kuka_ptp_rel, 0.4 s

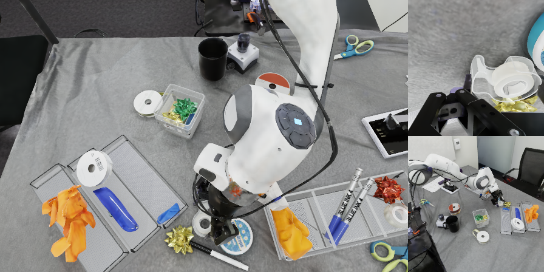R joints -13 77 -7 -50 -21 143 74, 803 -292 14, 22 -39 -89, 94 31 10, 77. Camera 908 -279 634, -46 -2 -89, 0 100 -2

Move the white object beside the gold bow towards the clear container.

PTP_REL {A1 -1.68, A2 -10.05, A3 1.30, A4 -12.18, A5 -0.22, A6 3.14, A7 -6.57}
GRIP(36.7)
